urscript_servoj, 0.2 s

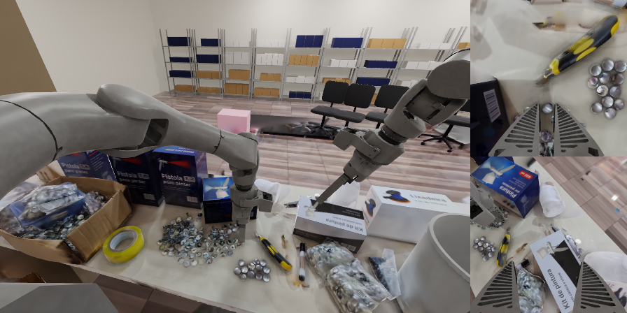R joints 3 -82 -80 -119 80 -76 14, 246 -292 223, 26 22 -94, 64 -77 0, 119. L joints -4 7 117 -78 -50 54 -39, 235 -8 15, 0 0 -100, -100 8 0, 27. Base. Camera -229 25 635, 86 -1 -51, 0 -100 1
servoj([0.0581, -1.4383, -1.3996, -2.0745, 1.3972, -1.3285, 0.2476]) # right
rq_move(2) # right
servoj([-0.0740, 0.1212, 2.0500, -1.3597, -0.8725, 0.9420, -0.6776]) # left
rq_move(198) # left
set_base([0.000, 0.000, 0.0000])

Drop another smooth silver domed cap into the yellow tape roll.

servoj([-0.0722, 0.1210, 2.0499, -1.3587, -0.8700, 0.9412, -0.6760]) # left
rq_move(209) # left
set_base([0.000, 0.000, -0.0007])
